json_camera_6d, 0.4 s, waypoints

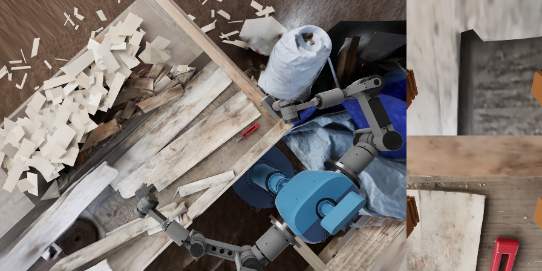R 373 -151 1225, -1 -1 100, 67 74 1, 68. L -322 325 1247, -11 -11 99, 60 78 15, 68. Camera 1306, 0 -4 -100
{"right": {"position": [0.373, -0.151, 1.225], "rotation": [0.743, -0.670, -0.001, 0.669, 0.743, 0.014], "gripper": 0.068}, "left": {"position": [-0.322, 0.325, 1.247], "rotation": [0.792, -0.610, 0.021, 0.600, 0.785, 0.154], "gripper": 0.068}}

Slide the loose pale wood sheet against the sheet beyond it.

{"right": {"position": [0.354, -0.104, 1.260], "rotation": [0.788, -0.616, 0.029, 0.616, 0.787, -0.024], "gripper": 0.068}, "left": {"position": [-0.322, 0.325, 1.247], "rotation": [0.793, -0.610, 0.021, 0.600, 0.785, 0.155], "gripper": 0.068}}
